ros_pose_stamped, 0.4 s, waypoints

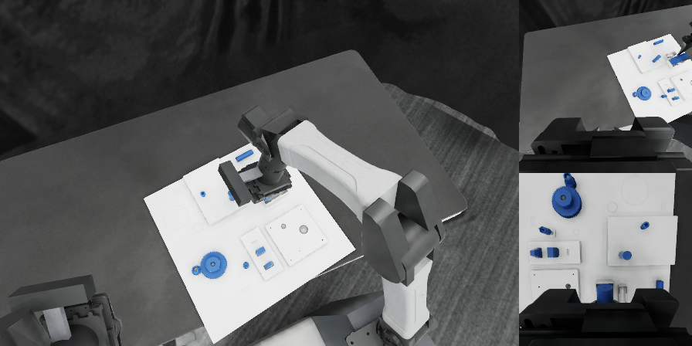R 394 -155 57, -2 26 -96, 100 9 0, 29. L 239 236 173, 55 -15 -82, -26 -97 0, 30. Camera 147 0 762, 38 -18 -91, -43 -90 0
right_pose: {position: {x: 0.3939, y: -0.1545, z: 0.0565}, orientation: {x: -0.670, y: -0.730, z: -0.090, w: 0.099}}
right_gripper: {position: 0.0288}
left_pose: {position: {x: 0.2392, y: 0.2358, z: 0.1734}, orientation: {x: 0.947, y: -0.126, z: 0.293, w: 0.040}}
left_gripper: {position: 0.0298}

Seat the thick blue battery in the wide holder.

right_pose: {position: {x: 0.3946, y: -0.1546, z: 0.0339}, orientation: {x: -0.661, y: -0.735, z: -0.103, w: 0.114}}
right_gripper: {position: 0.0165}
left_pose: {position: {x: 0.2393, y: 0.2360, z: 0.1730}, orientation: {x: 0.948, y: -0.130, z: 0.289, w: 0.039}}
left_gripper: {position: 0.0316}
